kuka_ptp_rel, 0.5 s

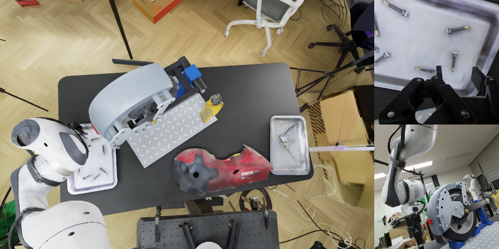R joints 50 52 -13 -81 14 133 110, 567 458 92, 1 -1 -100, 98 20 1, 49. Camera 461 135 904, 15 -15 -98, -13 -98 13

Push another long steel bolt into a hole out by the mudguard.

PTP_REL {A1 -0.42, A2 1.78, A3 -0.03, A4 2.63, A5 0.06, A6 -0.90, A7 0.23}
